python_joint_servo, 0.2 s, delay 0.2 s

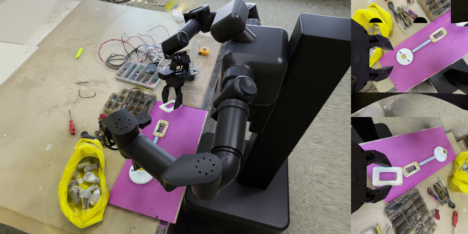R joints -67 -44 80 -123 -109 63 -36, 306 -21 77, 8 35 -93, 88 -46 -10, 71. L joints 61 87 60 -116 -4 -8 -87, 330 403 169, 0 0 -100, -83 55 0, 62. Camera 30 816 995, 19 -63 -75, -96 -29 0
right.servo_j([-1.161, -0.771, 1.401, -2.140, -1.911, 1.096, -0.635])
right.gripper.move(0.071)
left.servo_j([1.062, 1.520, 1.043, -2.030, -0.068, -0.143, -1.526])
left.gripper.move(0.062)

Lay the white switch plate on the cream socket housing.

right.servo_j([-1.257, -0.488, 1.415, -1.965, -1.748, 1.325, -0.432])
right.gripper.move(0.030)
